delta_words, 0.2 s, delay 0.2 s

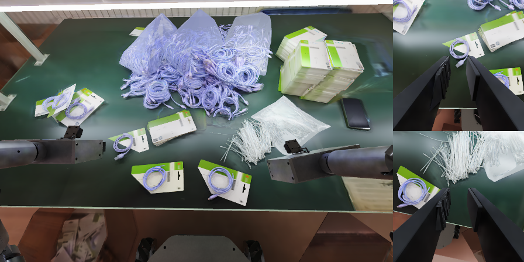R 218 432 151, -7 94 33, 98 1 19, 26. L -299 407 197, 1 88 48, 100 0 -2, 24. Camera 552, -2 86 52, 100 2 0

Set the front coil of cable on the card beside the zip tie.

R right 103 up 21 away 11 tipnear 6 cw 4 tipright 1 open 1 L right 0 open 1
